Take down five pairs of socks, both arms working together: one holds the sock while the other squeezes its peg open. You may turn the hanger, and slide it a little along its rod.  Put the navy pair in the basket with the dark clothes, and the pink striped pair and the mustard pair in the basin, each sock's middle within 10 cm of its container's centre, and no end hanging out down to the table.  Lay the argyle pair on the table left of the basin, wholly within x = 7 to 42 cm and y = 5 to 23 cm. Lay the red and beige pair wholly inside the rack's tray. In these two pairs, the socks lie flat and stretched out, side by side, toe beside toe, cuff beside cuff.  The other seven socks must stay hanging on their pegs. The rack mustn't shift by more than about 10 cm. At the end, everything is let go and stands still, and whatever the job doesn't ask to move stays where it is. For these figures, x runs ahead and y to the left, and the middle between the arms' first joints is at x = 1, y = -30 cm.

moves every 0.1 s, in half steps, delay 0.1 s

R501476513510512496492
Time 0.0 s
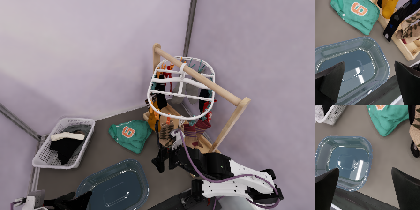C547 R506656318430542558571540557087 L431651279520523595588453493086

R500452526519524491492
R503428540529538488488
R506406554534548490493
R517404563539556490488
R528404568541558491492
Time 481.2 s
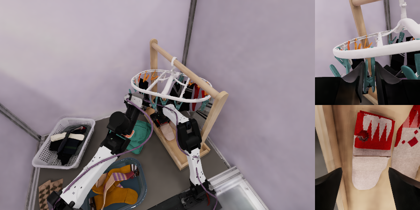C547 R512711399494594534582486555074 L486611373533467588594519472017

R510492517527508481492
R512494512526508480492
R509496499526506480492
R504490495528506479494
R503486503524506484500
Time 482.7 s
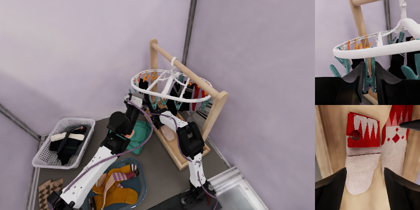C547 R514710399509585552580463547061 L486611373533467588594519472017

hold
hold
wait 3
R506504500495502502512
R512510503492504503512
R518514503489504506523
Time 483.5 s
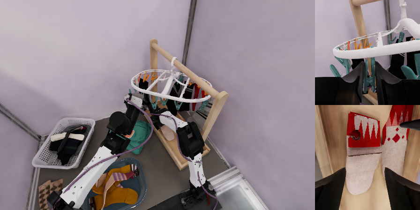C547 R514710399509585552580463547072 L486611373533467588594519472017

R520518504486504507515
R520532504489504511510
R517542505491502511500
R512554503495500511500
R507556503498498510500
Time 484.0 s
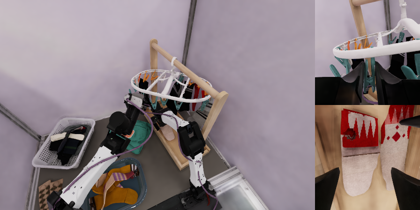C547 R517714399507587549582467546086 L486611373533467588594519472017

R507544509507500503500
R508526518514500497500
R510508517523502486496
R515498515528504475500
R509482510530504465495
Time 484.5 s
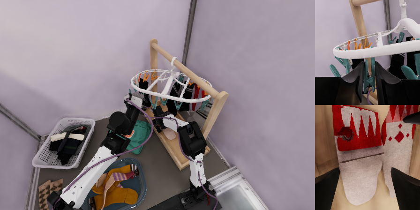C547 R520719400510583555582462542084 L486611373533467588594519472017

R500468506533504462492
R503464508534506460495
R511464511536508461492
R514472512528506470492
R514482512517504481495
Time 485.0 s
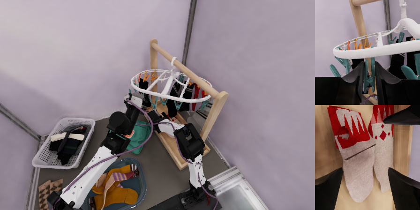C547 R519713400528566570572437530071 L486611373533467588594519472017

R514486512510504487492
R515490511506504490492
R512494507504502491492
R512496507501502492492
R509500504500502494492
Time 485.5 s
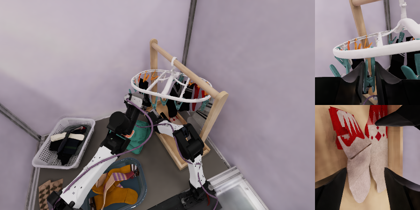C547 R520711401531561573570434526060 L486611373533467588594519472017

R507502503500502496492
R504502502499500497492
R502504501498500499492
R499506502498500499492
R497506501498500499492
